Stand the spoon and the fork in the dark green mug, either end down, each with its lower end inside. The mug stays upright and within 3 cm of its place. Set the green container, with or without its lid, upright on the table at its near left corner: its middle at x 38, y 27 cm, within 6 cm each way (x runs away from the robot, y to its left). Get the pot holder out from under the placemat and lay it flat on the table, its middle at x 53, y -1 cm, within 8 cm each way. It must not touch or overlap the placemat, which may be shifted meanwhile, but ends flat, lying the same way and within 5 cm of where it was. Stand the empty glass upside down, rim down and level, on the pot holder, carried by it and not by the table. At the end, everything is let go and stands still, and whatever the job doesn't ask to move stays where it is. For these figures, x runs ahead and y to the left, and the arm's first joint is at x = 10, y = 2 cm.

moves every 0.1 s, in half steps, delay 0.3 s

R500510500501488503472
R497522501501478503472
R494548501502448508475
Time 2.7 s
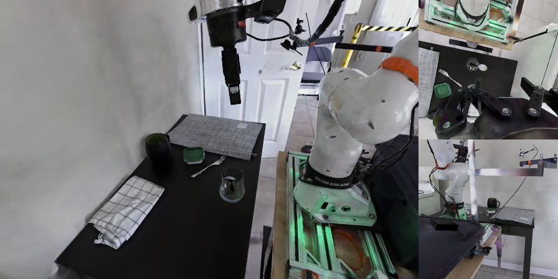C535 R514552353515597479491480402088e623484352

R490572505503424514485
R487594506504404517494
R487606506504394517500
R487610506503388518500
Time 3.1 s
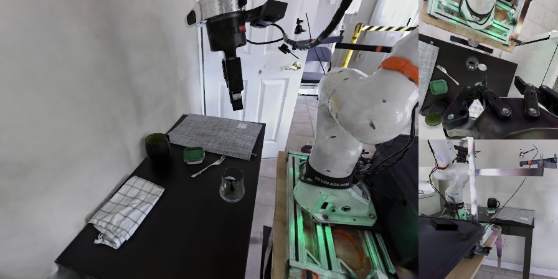C535 R514556353516597481506480402063e623483354

R487610506503384518500
R488610504502386520500
R488610504502390520500
R492612502501410517500
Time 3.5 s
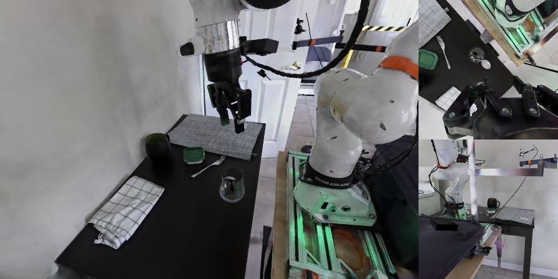C535 R512573354515599493562485423060e620482360

R496614502501430513500
R499596502500456507500
R499578502500474504500
R496546502500486504500
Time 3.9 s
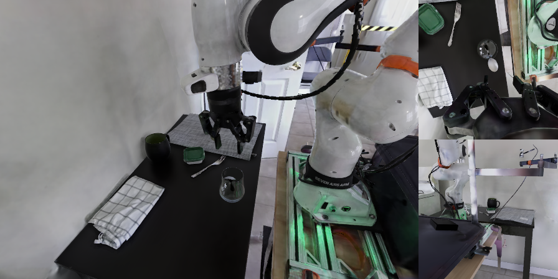C535 R511587354509600499590491456060e617481365

R493522503500492504500
R493508503500494504500
R492500502500496504500
R493500503
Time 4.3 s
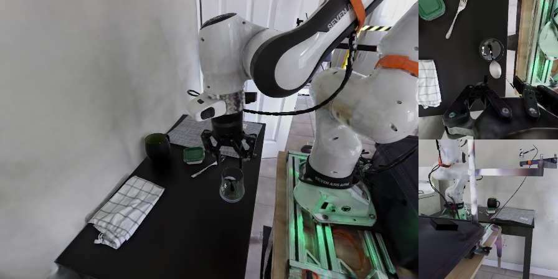C535 R512599354508600501595493468060e613479366

R494500501
hold
hold
hold
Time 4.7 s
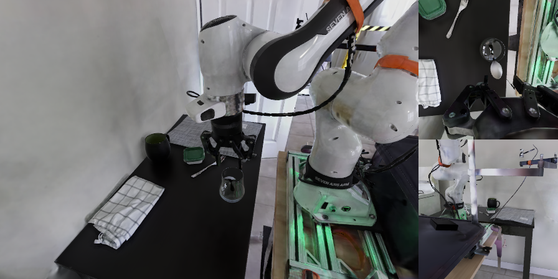C535 R511599354507600501595493469060e612478366

hold
hold
hold
R502510501500496500500
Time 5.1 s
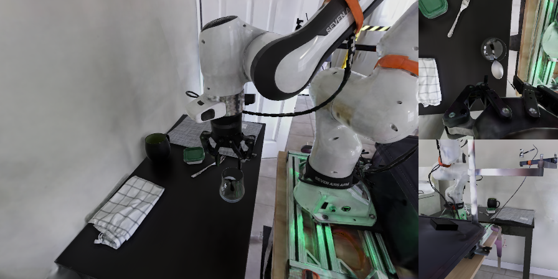C535 R511600354506600501595494470060e612478366

R502520501500494500500
R504546500498488499500
R506568499498484499500
R507580500499486497500
R506582502500490496500
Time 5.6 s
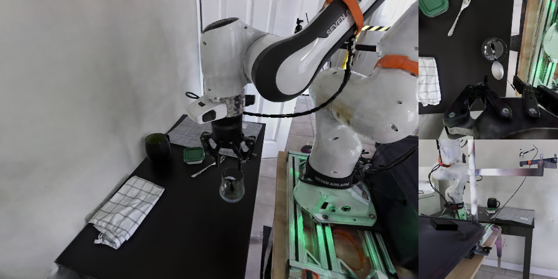C535 R511601354505600501596495472060e611478366

R503566502502494494500
R500550504502496494500
R496530502
R495516504
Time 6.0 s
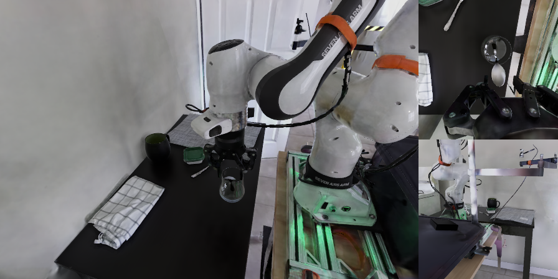C535 R512611354504600500598496479060e605476366

R495508504
R493504503
R493502503
R493502503
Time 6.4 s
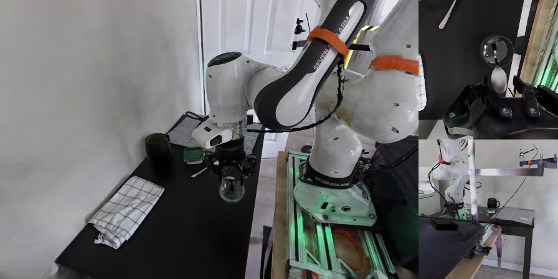C535 R513615354506600500598494480060e599474365

R493502503
R493502503
R496502502
hold
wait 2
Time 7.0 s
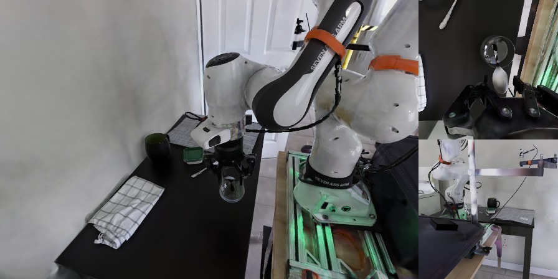C535 R512616354506600500598494480060e598474365

hold
hold
hold
R501498498499500502460
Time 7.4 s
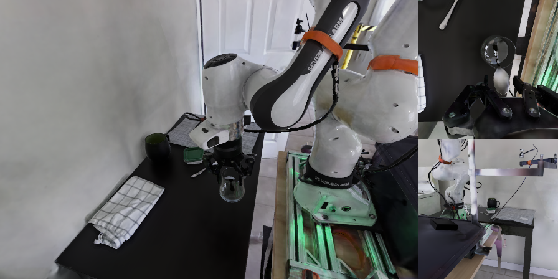C535 R512616354507600501598493480060e596474365

R501498498499500502460
R501498498499500502460
R501498498499502502460
R501498498499502502462
R501498498499502502466
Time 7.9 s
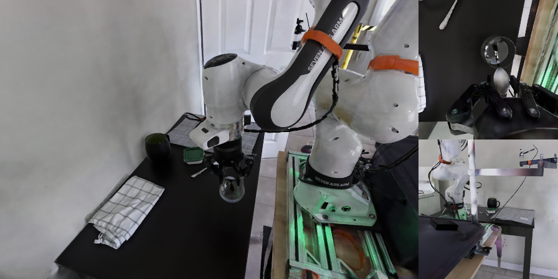C535 R512616354507600501598493480043e596474365

R500480496499500502466
R502462494499500502466
R501418487
R505378482
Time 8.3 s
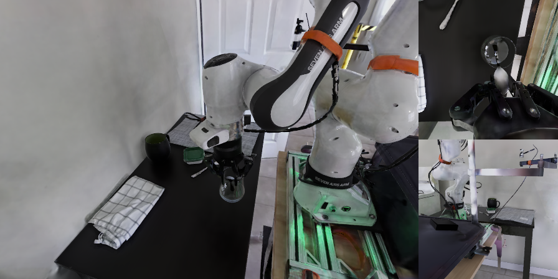C535 R512616354506600501598494480034e598474365

R496346481500506500490
R489330484502510501490
R463356514504530505490
R437386543506548509490
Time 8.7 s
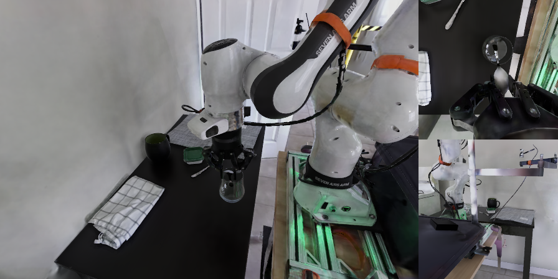C535 R511606353506600500598494481034e605476367

R406428580510568511490
R383458610512582510490
R364476629514588511490
R347486633516590512490
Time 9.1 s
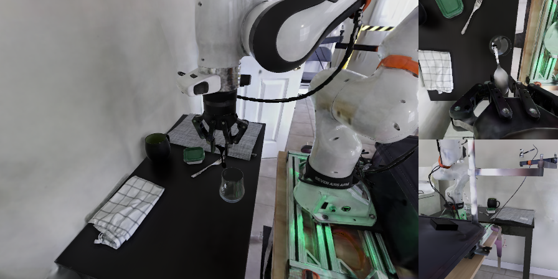C535 R502583356497600500593503464034e615480367

R340496633513592513490
R335502630510592514490
R332512630505592518490
R330520629503590521490
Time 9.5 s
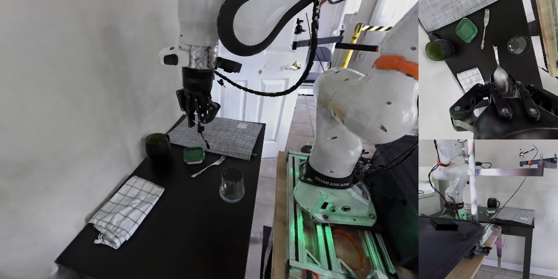C535 R486577373489599506571512431034e607477362

R330526629499590523490
R330530629498590525490
R333532624497586527490
R337534619496584526490
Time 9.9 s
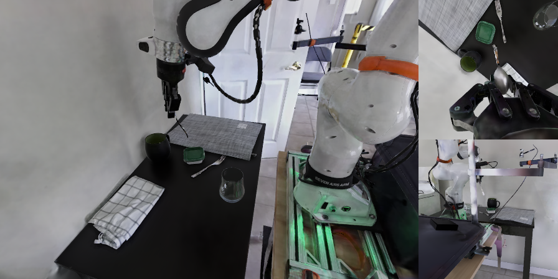C535 R464576393480597514531520407034e586473360

R364534594497568519490
R390534572498552515490
R427530541498532506490
R456526521499518502490
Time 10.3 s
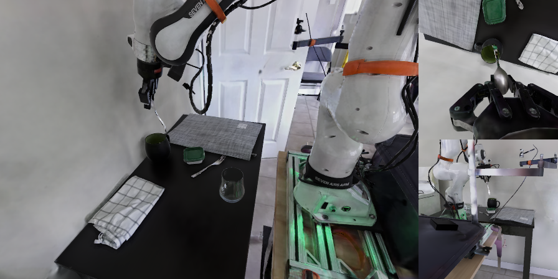C535 R443576411473594522486519403034e566474364

R473520509500510500490
R483518504501506498490
R489518502
R490522501
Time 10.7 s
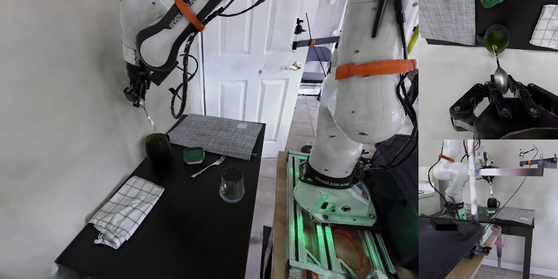C535 R433578418472592526470517406034e556477366

R491522499
R492516497
R494510498
hold
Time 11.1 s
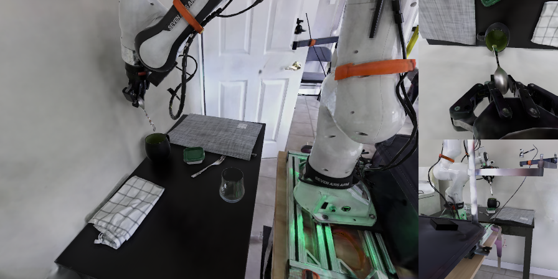C535 R432579419472592527468517407034e554478367

hold
R504496500
R506496499
R506496499
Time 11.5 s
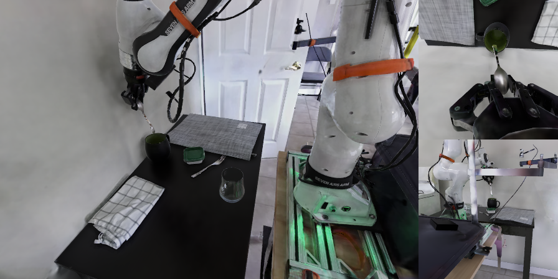C535 R431581418473592527468518407034e553478367

R505496496
R505498496
R505498496
R506498499
R506498499
R506498499
R506498499
R506498499
R506500499
R506502499
R506502499
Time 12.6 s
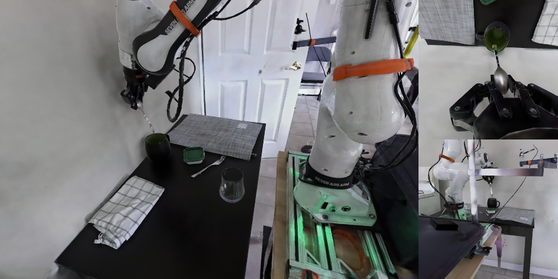C535 R430580419473592527468518407034e553478367

R506502499
R504500498
R503500499
R504514498
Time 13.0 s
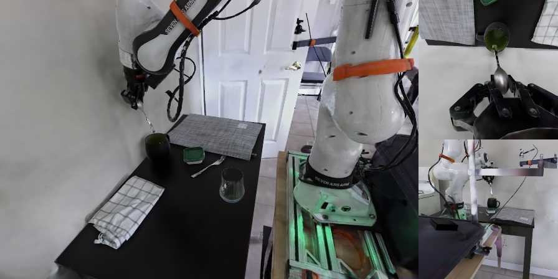C535 R431580419473592527468518407034e553478367

R504528498
R507562497
R506592499
R500616504
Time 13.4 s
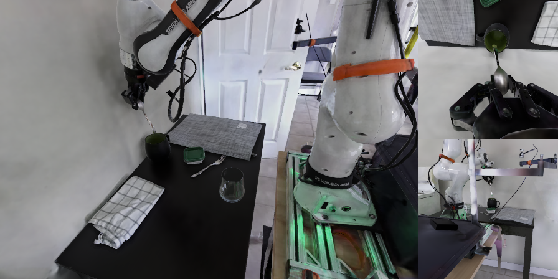C535 R432582418474593527468518407034e553478367

R495632511
R490624515498502506490
R488608516498502506490
R484576514500500507490
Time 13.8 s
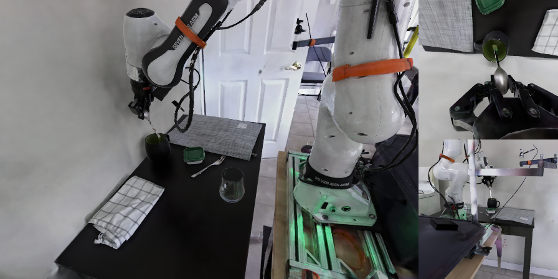C535 R436595417475593526469518407034e550480368

R481552512500500507490
R480528509502500508490
R480514509503502507490
R482508510501502506490
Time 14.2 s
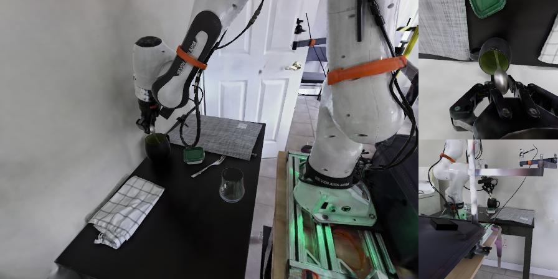C535 R437608418476594525469517407034e543483370

R481506507501502506490
R482506505501500506490
R482506505501500506490
R482508505
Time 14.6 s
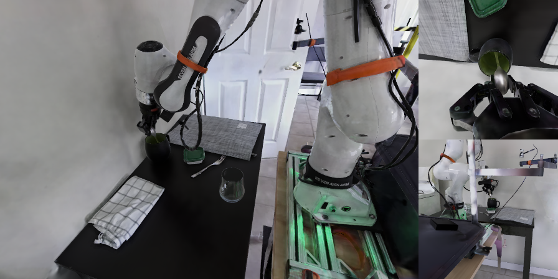C535 R437609418475593526469518407034e542484370

R486508503
R489506502
R490502501
R493498503
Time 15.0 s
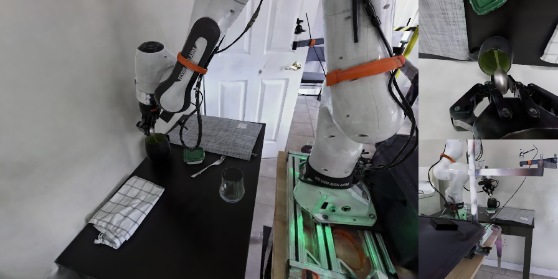C535 R436610419474593526468517407034e541484371

R496496502
hold
hold
hold
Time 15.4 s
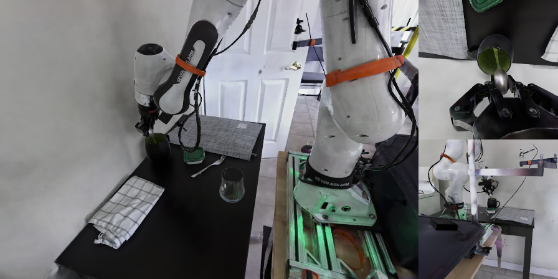C535 R434610419473593526468517407034e540485371

R504500498
R504500498
R504500498
R503500499
R504500498
R504500498
R504500498
R504500498
R504500498
R503500499
R503500499500500500521
R503502499500500500521
R503500499500500500521
R503500499498502499514
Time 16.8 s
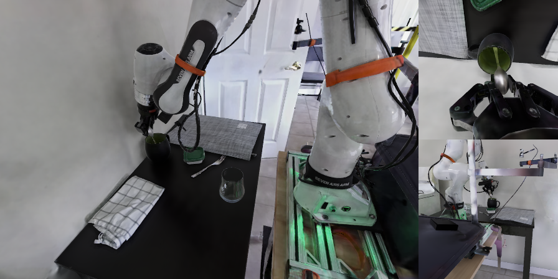C535 R434610419473592526468517407034e540485371

R503500499500502500506
hold
R508488495
R510474492
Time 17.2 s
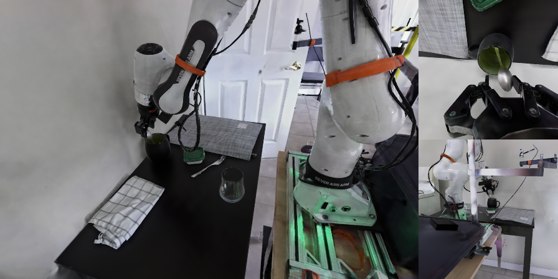C535 R434610419473592527468517407055e540485371

R523448486497504501500
R535424479494508501500
R556426476480528506500
R572440472465546511500
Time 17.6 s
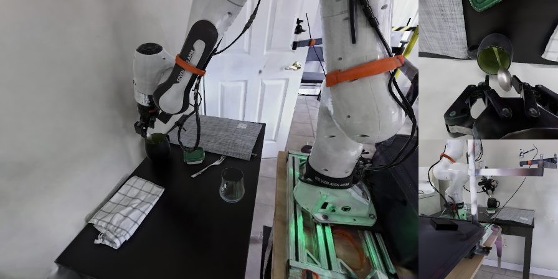C535 R434609419473592527468517407055e541484370

R585470474449568517500
R596494480440582519500
R598508487435590520500
R599512490434594522500
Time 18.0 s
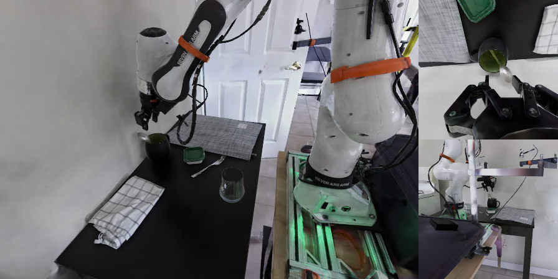C535 R441600416473594519449503414055e550480368

R595510489433594524500
R592508490435594525500
R601516491437594517500
R611524493440596509500
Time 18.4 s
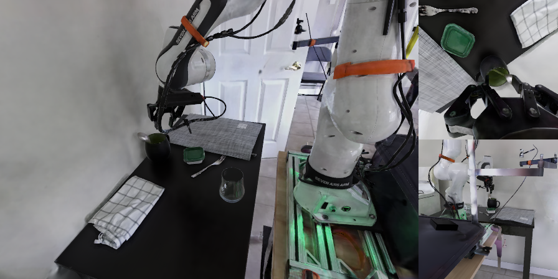C535 R455604415468595500416472454055e558477368

R633544492444600491500
R648560490446604477500
R657574488447604468500
R661582486448604462500
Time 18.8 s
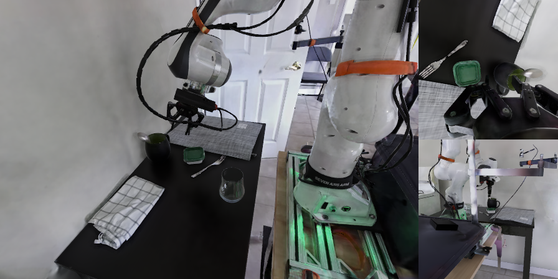C535 R468608414461591489408461503055e563475368

R637588493457588468500
R611592497465572473500
R566582504477548483500
R532572509488528490500
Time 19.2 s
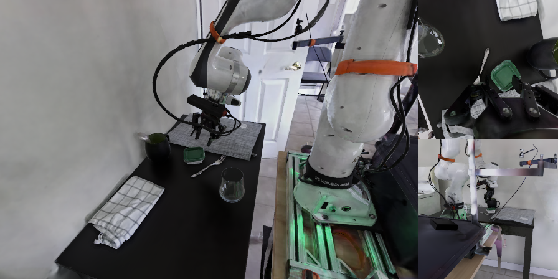C535 R492621411469594482420484557055e566475369

R509548513494514494500
R494528517498506499500
R487512520
R485506519
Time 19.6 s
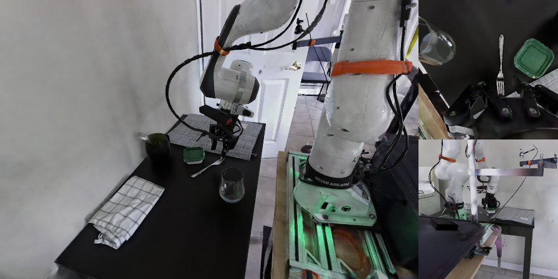C535 R504633409475594477436501577055e561476372

R487502517
R489502517
R491504514
R496504510
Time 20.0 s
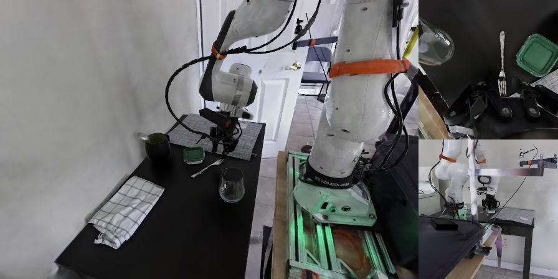C535 R504634409475594477436502577055e558477373

R500504507
R502502504
hold
hold
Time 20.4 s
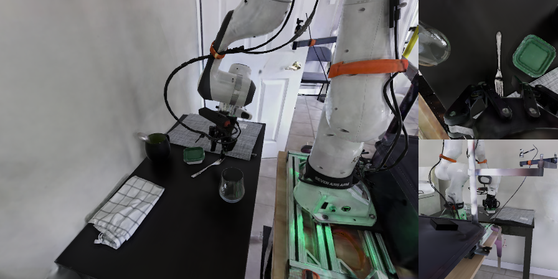C535 R503635411473594478437501577055e557478374

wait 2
R498504499500500500491
R497510501500500500491
R496516502501500498493
R498520503
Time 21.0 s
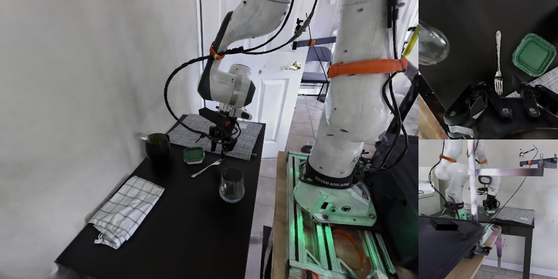C535 R503635411474594478437501577054e556478375

R498524506
R497526508
R498526511
R498526511
